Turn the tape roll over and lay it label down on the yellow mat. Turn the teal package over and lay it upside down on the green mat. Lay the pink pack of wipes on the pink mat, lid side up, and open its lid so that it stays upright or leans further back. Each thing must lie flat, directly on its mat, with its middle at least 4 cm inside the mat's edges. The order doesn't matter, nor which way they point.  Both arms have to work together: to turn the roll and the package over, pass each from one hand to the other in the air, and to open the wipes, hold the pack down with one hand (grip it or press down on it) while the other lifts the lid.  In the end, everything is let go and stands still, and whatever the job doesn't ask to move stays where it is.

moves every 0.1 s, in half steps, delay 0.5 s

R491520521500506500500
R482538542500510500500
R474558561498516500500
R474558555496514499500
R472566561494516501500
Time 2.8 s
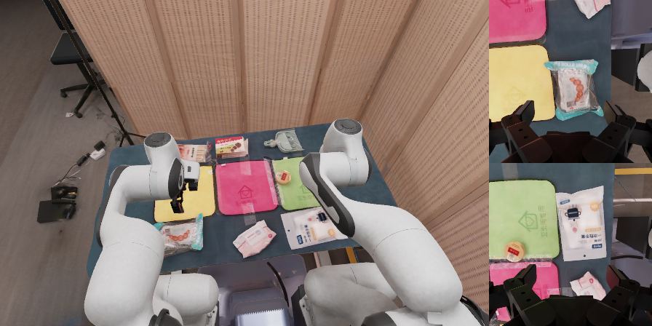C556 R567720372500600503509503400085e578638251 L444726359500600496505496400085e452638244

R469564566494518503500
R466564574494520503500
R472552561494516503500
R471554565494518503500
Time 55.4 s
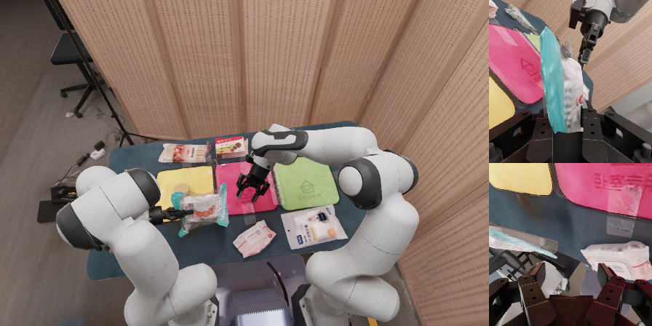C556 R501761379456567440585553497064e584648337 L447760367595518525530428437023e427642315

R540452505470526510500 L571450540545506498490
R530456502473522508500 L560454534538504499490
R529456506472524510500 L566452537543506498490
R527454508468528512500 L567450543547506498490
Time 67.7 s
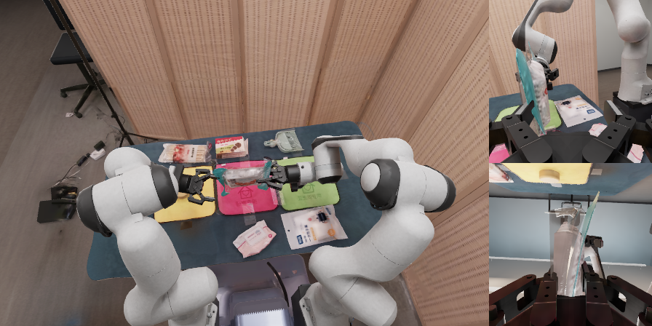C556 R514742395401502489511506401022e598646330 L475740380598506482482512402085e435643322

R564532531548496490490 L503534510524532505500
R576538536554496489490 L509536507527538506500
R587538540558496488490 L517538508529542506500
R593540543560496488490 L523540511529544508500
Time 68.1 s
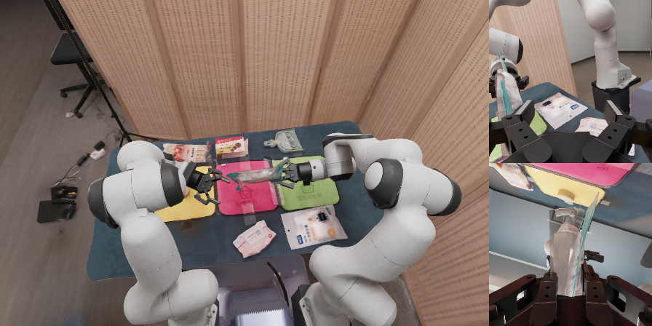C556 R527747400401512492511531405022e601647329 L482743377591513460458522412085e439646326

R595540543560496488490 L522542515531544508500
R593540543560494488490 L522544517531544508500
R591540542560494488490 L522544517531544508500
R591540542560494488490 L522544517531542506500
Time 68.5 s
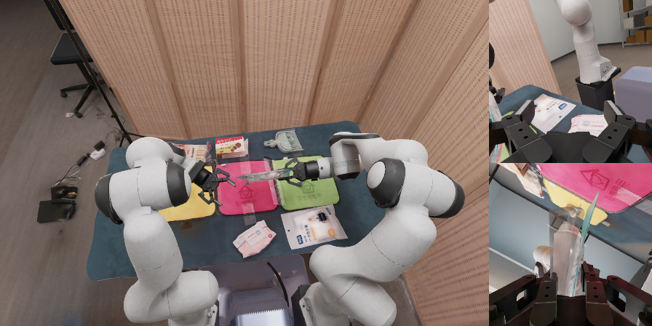C556 R536751404402519495514550414022e603647329 L486745374581520445441528424085e442646328

R591540542560494488490 L524544519531542506500
R591540542560494488490 L524542519531542506500
R591540542560494488490 L524542519530544504500
R566528531543494492490 L513534524524530501500
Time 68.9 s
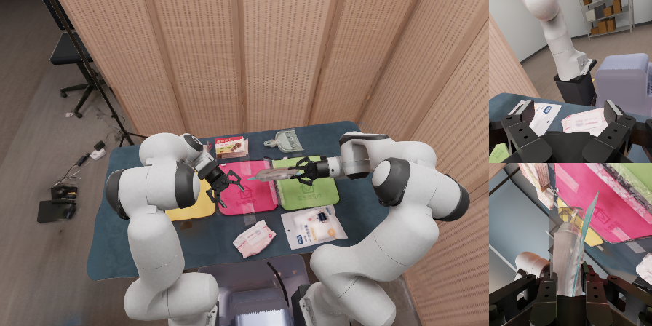C556 R549757409404527502518570431022e607650329 L492747370564531429423532445085e447647329

R566528531544496490490 L515534526524530501500
R572530534548494488490 L515536526526532501500
R578544537552494487490 L519536523528538504500
R582554537552494487490 L528536520530542504500
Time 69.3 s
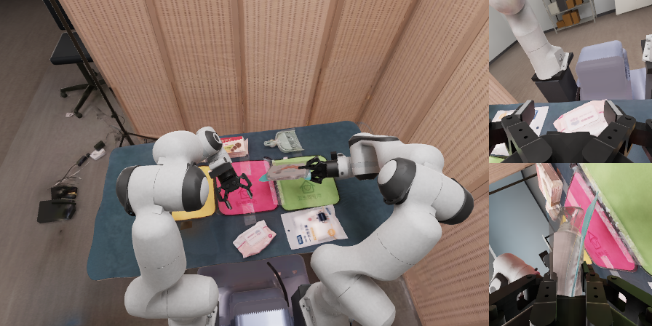C556 R562763415406531509524585454022e612653330 L498750367543543421411534470085e453647329

R563568529538496491490 L534534519530544504500
R540576519525496495490 L536532519530544504500
R520580513514496498490 L534530519530544502500
R511580510510494497490 L534528521530544502500
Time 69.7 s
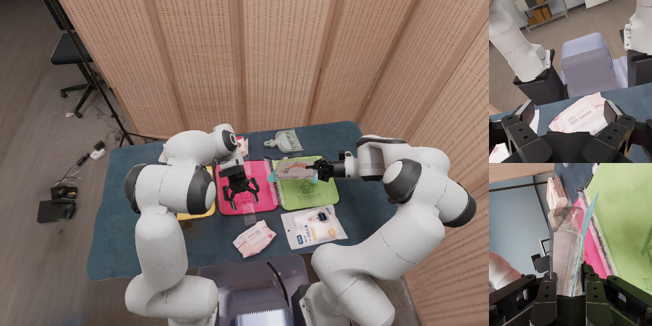C556 R571767419407533516528592473022e616656331 L502753365526551418406533490085e457647328

R509556509508494497490 L532526520530544502500
R509532509508494497490 L532524520530544502500
R511512510509494495490 L534522519530546500500
R513502510509494495490 L536522519528546500500
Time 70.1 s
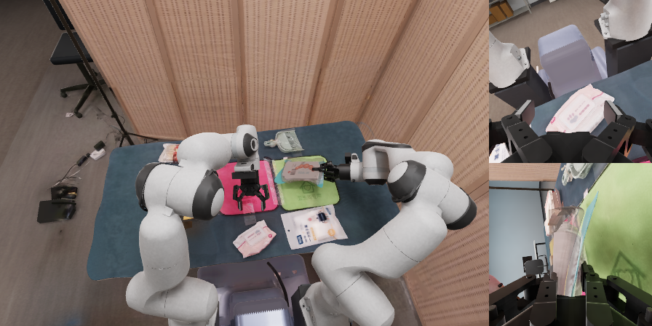C556 R580778422409534522532594487022e622664333 L509756362501562422406527520085e464647327

R513500508507494493490 L536522517528546500500
R511500506507494493490 L536522517528546500500
R508502503507494495490 L536522515528544500500
R506502501504496497490 L535522513526544501500
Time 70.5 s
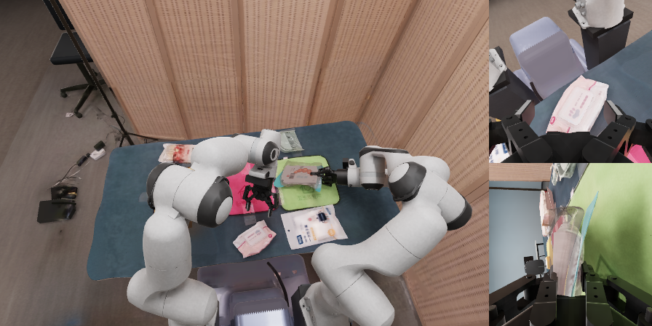C556 R579784422408532522530595488022e625669336 L514759360482570431412520543085e469646325

R504504497 L523544509522536499500
R504504497 L511560510518526498500
R505504495 L500568512512516498500
R504504497 L492568515508506497500
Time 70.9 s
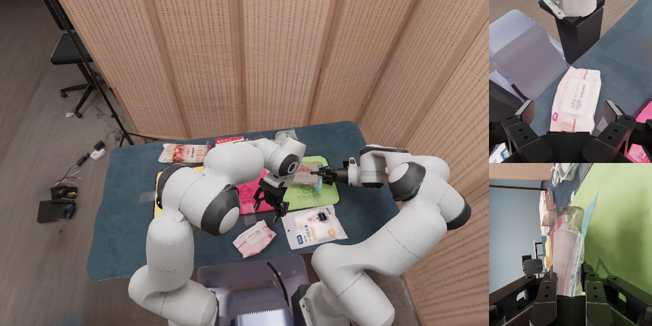C556 R580784423408533522532594490022e625670336 L520762359464576447425510566085e474646322

R503502496 L493564519505500495500
R501502496 L495560524505498495500
L497552524505496495500
L499546526503496494500
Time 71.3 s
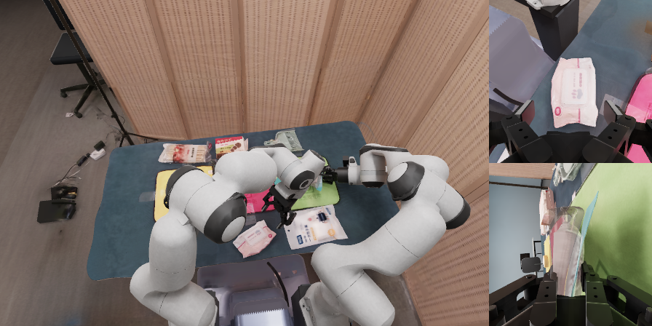C556 R580784424408534521533594492022e625670336 L525766357452580463440501580085e478646319

L499542526503496494500
L499542526503496494500
L499542526505496495500
L499540524504494497500
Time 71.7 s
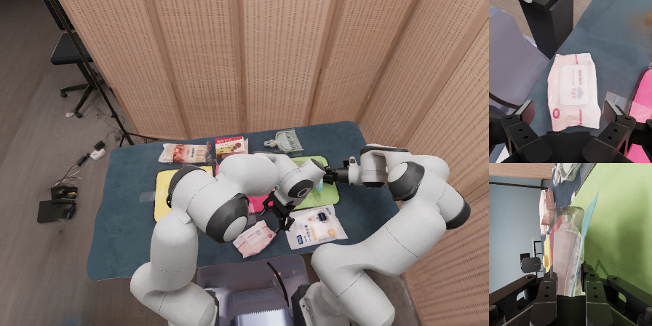C556 R581784424408534521533594492022e625670336 L523772356451580466443500582085e479647320

L499534524503494496500
L501528524503494496500
L501526526503496494500
L502524529505496495500
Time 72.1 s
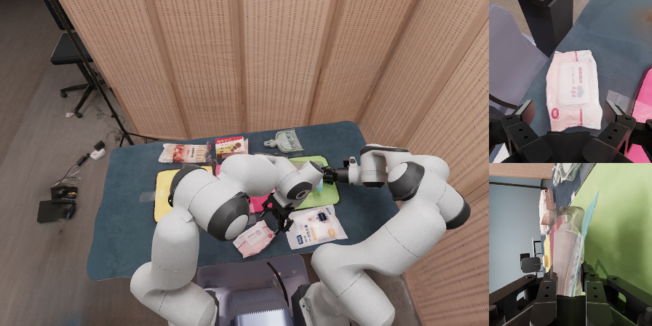C556 R581784423408534521533594492022e625670336 L523775355451580466444500583085e480648321

L502522529505496495500
L501520522503496496500
L500514516
L503508510
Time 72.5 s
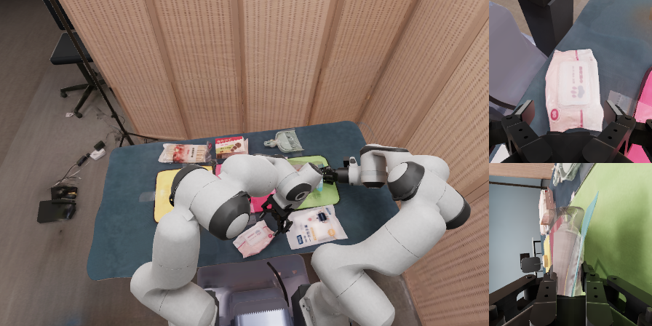C556 R581784423408534521533594492022e625670336 L523777355450580466443500582085e480649322

L505502507
L508498503
L506496501
L504496499
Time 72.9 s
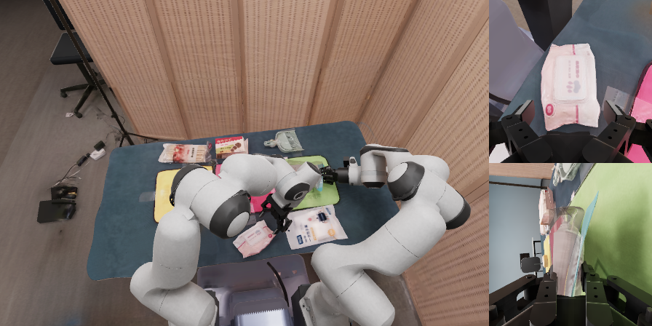C556 R581784423408534521533594492022e625670336 L522780358452581467442500582085e480650323

L503496496
L499498496
L498498498
L496498497
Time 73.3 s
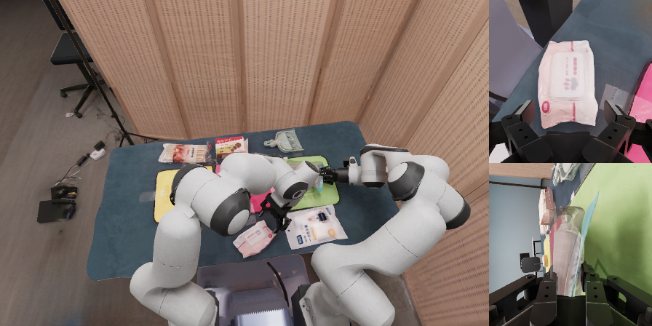C556 R581785423408534521533594492022e625670336 L522781359453582466442500581085e480650324

L496498497
L496498497
L496498497
L496498497
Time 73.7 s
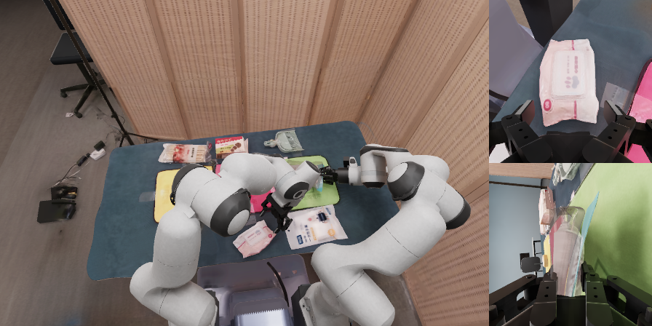C556 R581784423408534521533594492022e625670336 L523780359453582467442500581085e480650324

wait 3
R502508502500500500525 L493520493
R504514503500500500525 L485540488
R527514496500500500525 L480552483
R547508492499500504516 L478560481
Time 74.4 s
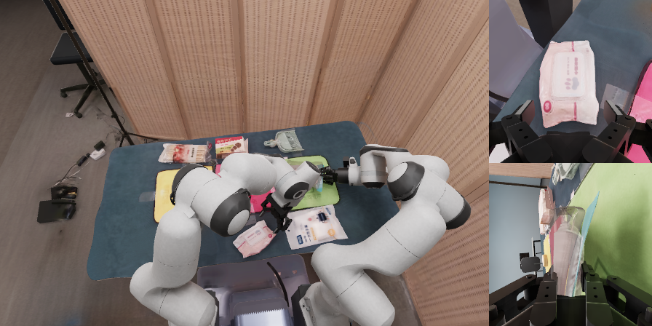C556 R581785423408534521533594492022e625669336 L523780358453581466442500581085e480650324

R568498493501502506500 L480556483
R579488496503502508500 L480548487
R585462497502502512500 L481538489
R589444498502502512500 L481534491
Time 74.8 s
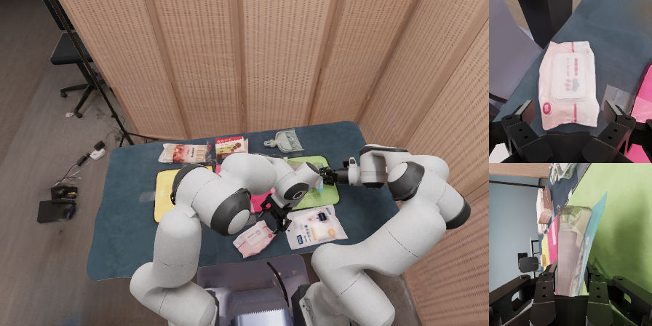C556 R581787422409537520536593492043e625669336 L522783357452581466442499582085e481651325

R572442502502502512500 L485526494503500494500
R554420503501502510500 L488520496
R536404505499500510500 L493516495
R526386505495500507500 L494512497
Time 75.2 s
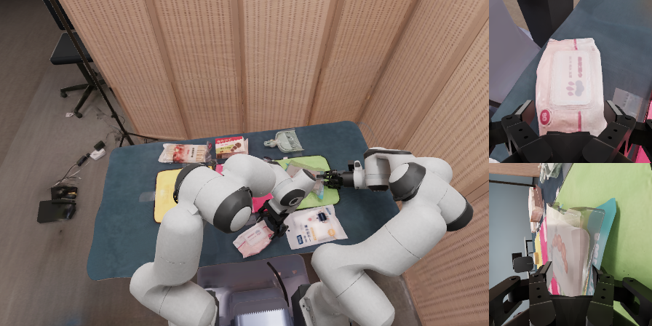C556 R589789419410539520538592491047e626670335 L519789355451580465442500582085e481653327

R518402504495500507500 L496510497
R497408508486512500500 L498510500
R475416509477522493500 L498508498
R452426514469532488500 L496504497
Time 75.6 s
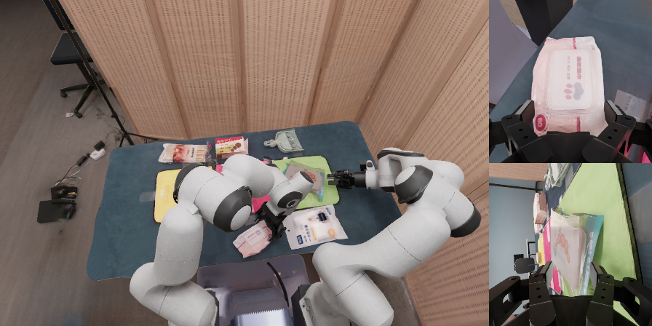C556 R600784418410537522537593493047e628668331 L518791354451580466442500581085e481653328

R435434518466538481500
R431442517466536479500
R436448514470534482500 L500494500
R448454511476530487500 L500494502
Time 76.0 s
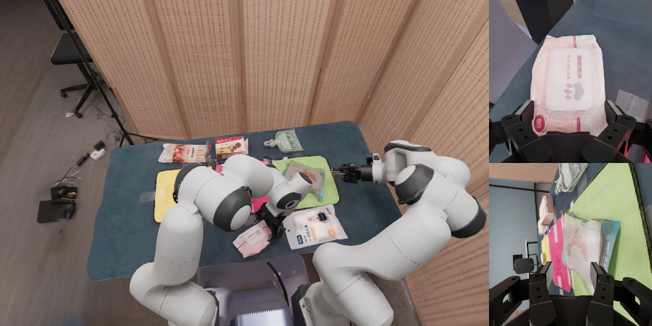C556 R602773419411540523539592490047e624661328 L517793354452581466442500581085e481653328

R466464510482524496500 L500494502
R477470509486522500500 L500494502
R480474513488522502500 L500494502
R480476515487520504500 L500494500
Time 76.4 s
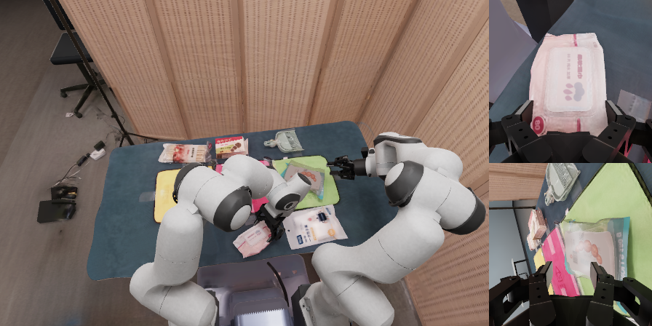C556 R594766422423556529548582469047e611648324 L517794354453582466442500581085e481653328

R473474519488520502500 L500496500
R469472518490518503500
R469470518490518503500
R470470516490516503500
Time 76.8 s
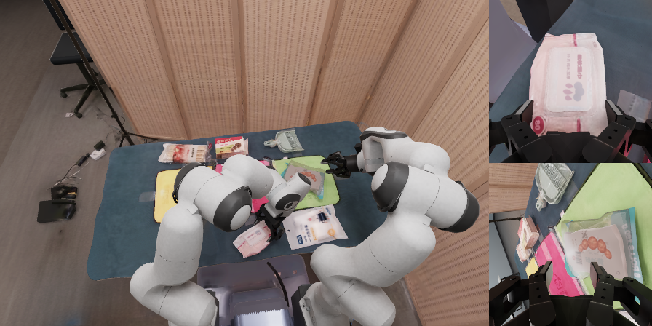C556 R590763422429564530552576460047e602642321 L517794354453582466442500582085e481653328

R476474515493514505500
R482476512495512507500
R487480510497510510500
R488482511496510512500
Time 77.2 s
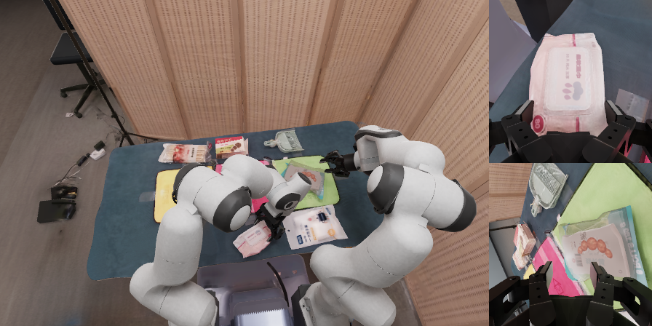C556 R589762422434568531552572454047e598641320 L517793354453582467442500582085e481653327

R488482513496510512500
R488482513496510512500
R488484511499506510500
R491486509499504508500
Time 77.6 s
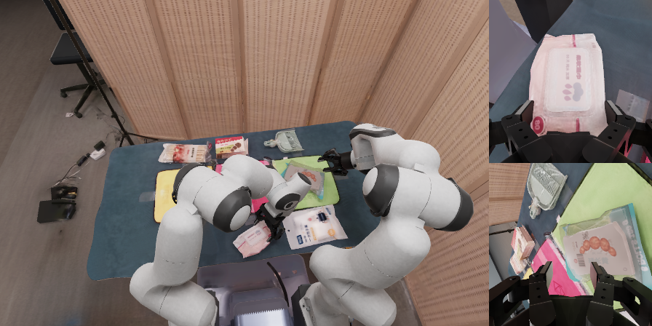C556 R587761423437571531553569451047e596639319 L517793354453582467442500582085e481653327

R493488507499502506500
R497490506
R499494504
R501496504
